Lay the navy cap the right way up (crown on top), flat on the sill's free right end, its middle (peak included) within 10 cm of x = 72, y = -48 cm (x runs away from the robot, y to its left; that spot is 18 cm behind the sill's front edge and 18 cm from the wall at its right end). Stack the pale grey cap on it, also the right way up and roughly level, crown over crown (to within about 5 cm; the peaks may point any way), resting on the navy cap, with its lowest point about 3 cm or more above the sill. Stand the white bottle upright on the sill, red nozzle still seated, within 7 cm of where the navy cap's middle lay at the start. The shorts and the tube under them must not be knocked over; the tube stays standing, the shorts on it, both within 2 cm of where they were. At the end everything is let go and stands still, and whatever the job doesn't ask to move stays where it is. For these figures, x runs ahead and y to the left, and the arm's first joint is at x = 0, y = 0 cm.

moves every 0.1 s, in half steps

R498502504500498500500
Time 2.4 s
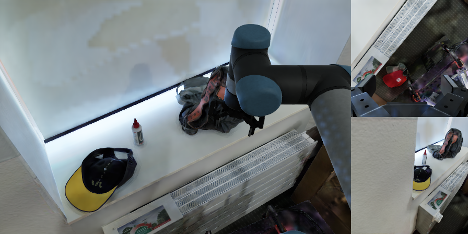C547 R538654380501600500594500466085

R491508509503490499500
R481516519505480496500
R469526529507470495500
R455536537508460493500
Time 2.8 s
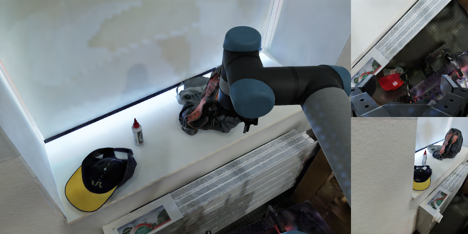C547 R534656384503600504598498478085

R440546541509450491500
R424554541513442489500
R409562540514436487500
R394568534516430486500
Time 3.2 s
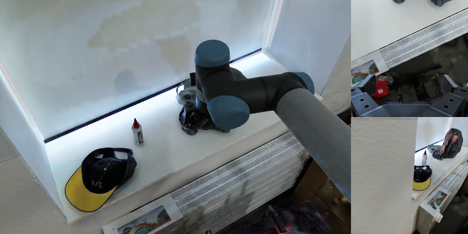C547 R520665392506599515599492514085

R380572525517424484500
R370574510519422485500
R361578494520418484500
R355580475520418484500
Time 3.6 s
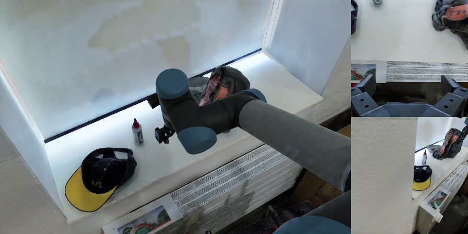C547 R496678394504595530579479557085

R352580455523418483500
R354578438525420484500
R361576421526420482500
R371572406526422482500
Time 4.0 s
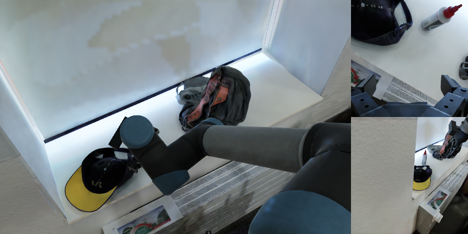C547 R469690384494589545540461583085

R383568392525426484500
R396562384525432486500
R412558381525436486500
R427552382524440488500
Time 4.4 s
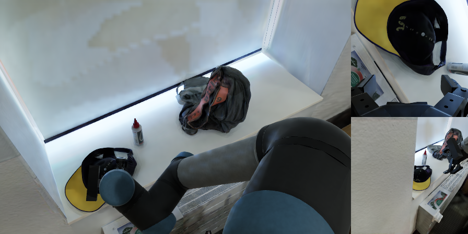C547 R450700364479582554500445583085

R445546387522446489500
R458540396521454491500
R470534407518462492500
R480528423514470494500
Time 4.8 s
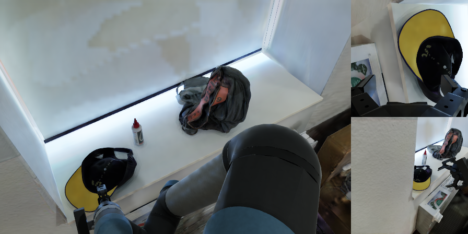C547 R442706346467576557475435572085

R490520442509478496500
R496514464506486497500
R501510485504494497500
R503508495
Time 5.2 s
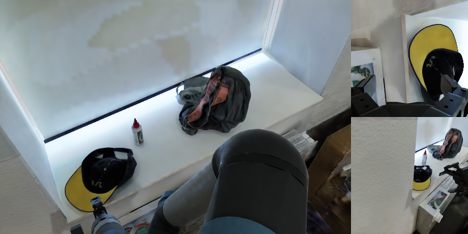C547 R440708340464574557468433567085

R505506498
R505504496
R504504497
hold
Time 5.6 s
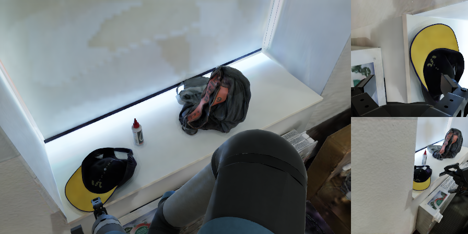C547 R440708340464574557468433567085

hold
hold
R499510506508494498460
R493520512515488497460
R491528518522484496460
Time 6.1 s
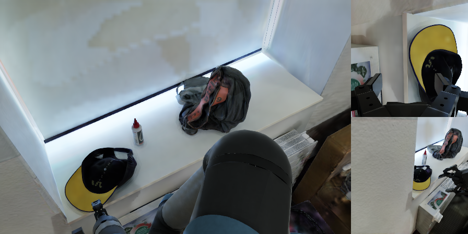C547 R440710341462571559464430561062

R493520512515490497460
R493518512515490497471
R491518513518490496483
R488526518523486494500
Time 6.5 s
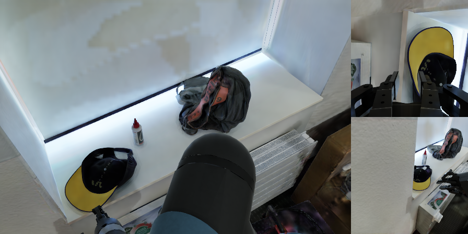C547 R439714344459565564459424551026

R491518513518490496500
R492518511515490497500
R491518513517490498500
R488524518522488496500
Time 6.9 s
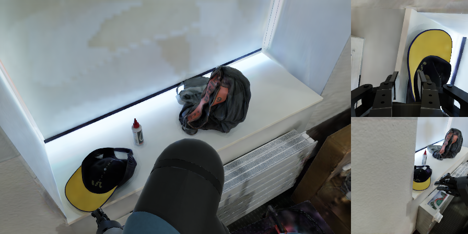C547 R437718346456558569454420539026

R490518515518492496500
R489516517513496498500
R487516520508498502500
R482518525508498502500
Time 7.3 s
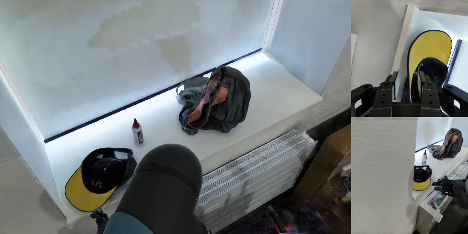C547 R435721349455553572452418531026

R482518525508498502500
R483518523508500502500
R485520524507500504500
R484520526507500504500
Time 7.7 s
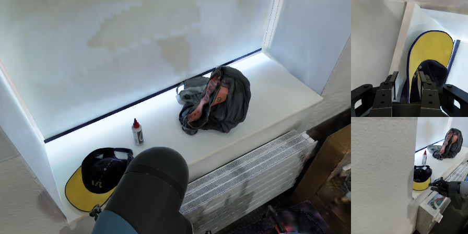C547 R432724353454549574453416527026

R489514521
R487514520
R487514520502498501500
R488512518
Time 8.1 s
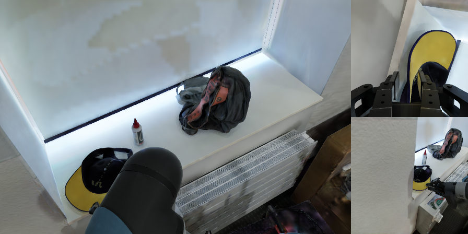C547 R430727357453547574454415525026

R492510514
R491508513
R492508511
R494502506
